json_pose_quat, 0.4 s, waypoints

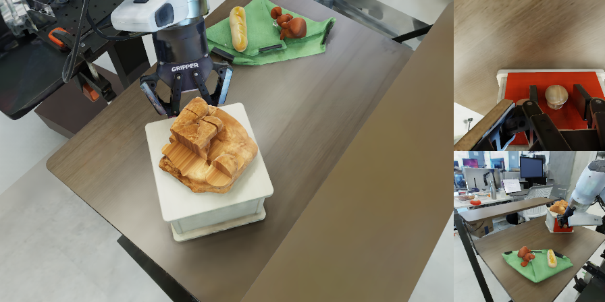R 580 -81 56, 39 -29 -87, 54 84 -4, 43. Camera 816 -264 542, -30 33 -89, 74 67 0
{"arm": {"position": [0.580, -0.081, 0.056], "rotation": [0.236, 0.270, 0.929, -0.088], "gripper": 0.043}}

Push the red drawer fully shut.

{"arm": {"position": [0.598, -0.087, 0.055], "rotation": [0.243, 0.306, 0.917, -0.085]}}
